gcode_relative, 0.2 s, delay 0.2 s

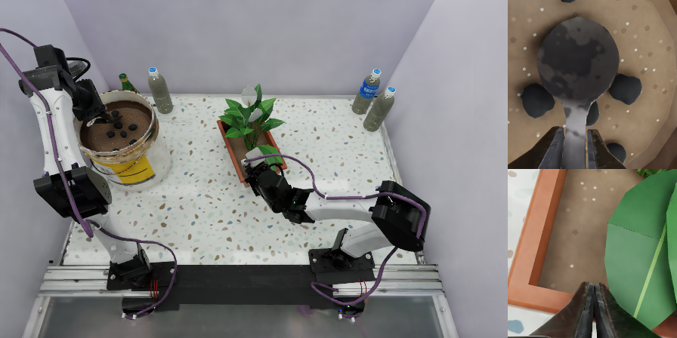R 268 -47 123, 87 37 -34, 45 -87 19, 0. L 400 376 268, 52 -6 -85, 30 -92 25, 11. Camera -204 10 951, 50 -6 -86, -8 -100 2

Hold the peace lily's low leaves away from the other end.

T1 G91 G1 X0.8 Y0.0 Z0.2
T2 G91 G1 X0.8 Y0.3 Z-0.6 A0.0 B0.0 C0.0 S0.1
